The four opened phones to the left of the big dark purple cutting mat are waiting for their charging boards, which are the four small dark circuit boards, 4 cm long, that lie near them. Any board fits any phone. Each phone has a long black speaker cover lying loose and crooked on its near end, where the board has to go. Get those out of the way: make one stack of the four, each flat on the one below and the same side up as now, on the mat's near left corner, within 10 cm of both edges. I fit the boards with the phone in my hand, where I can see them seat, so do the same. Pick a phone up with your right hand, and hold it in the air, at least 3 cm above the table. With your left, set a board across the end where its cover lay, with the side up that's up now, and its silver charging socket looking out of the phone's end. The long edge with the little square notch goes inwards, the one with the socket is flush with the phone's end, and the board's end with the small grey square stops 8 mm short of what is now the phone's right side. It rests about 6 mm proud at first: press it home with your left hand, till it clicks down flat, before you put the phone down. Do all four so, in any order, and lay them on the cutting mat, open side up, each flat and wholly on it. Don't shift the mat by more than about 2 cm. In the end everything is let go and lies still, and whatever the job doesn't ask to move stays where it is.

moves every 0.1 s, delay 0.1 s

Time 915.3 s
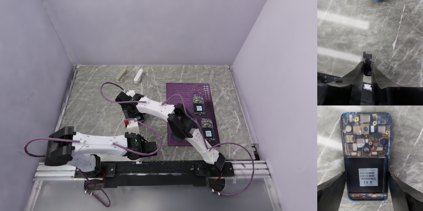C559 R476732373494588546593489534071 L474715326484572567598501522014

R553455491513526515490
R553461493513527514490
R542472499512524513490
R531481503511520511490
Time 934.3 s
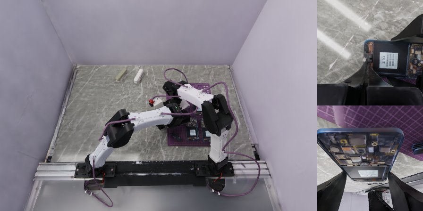C559 R515724364486598489555499417071 L503715357457571555580502560000

L499514500
L500514500
L500514500
L500512500
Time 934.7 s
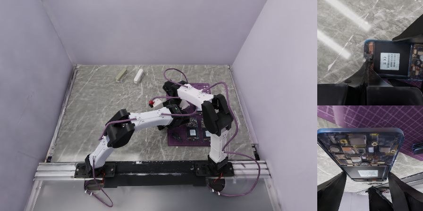C559 R515724364486598489555499417071 L503717357457571555580502560000

L500511500
L500509500
L500508500
L499508500
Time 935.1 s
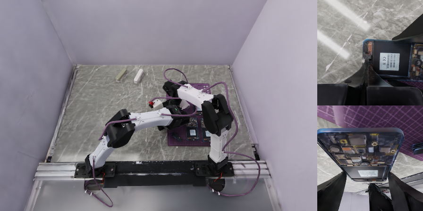C559 R515724364486598489555499417071 L504718357458572556580501560000

L498508499
L498507499
L499504500
hold
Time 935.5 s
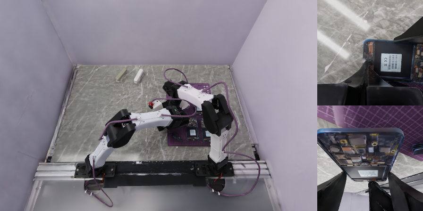C559 R515724364486599489555499417071 L503720357458572556580501560000

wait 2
L498493499
L497486498
L495483497
L493480496
R501499502499499500490 L482479489500500500540
R502499503499497500490 L472478482500500500540
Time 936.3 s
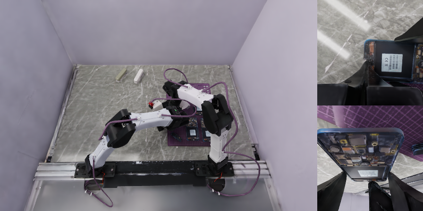C559 R515724364487599489555499417071 L503720357457571556580502560002

R513499513499487500490 L458477472501500499540
R522499522499476500490 L453476467502500497512
R538497539500461501490 L456479469502500496509
R551497548500449501490 L464482471503500494500
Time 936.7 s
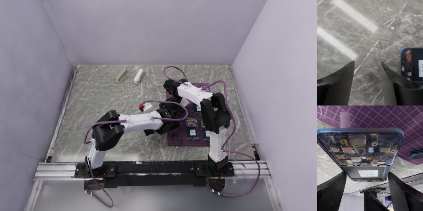C559 R518724368488598487564498423071 L487717349454571554580507559047

R560497549499440501490 L481487481503499494500
R564498545498435499490 L490492487503499495500
R557503532497441498490 L500494494502498495500
R549506522496448497490 L501496496502499496500
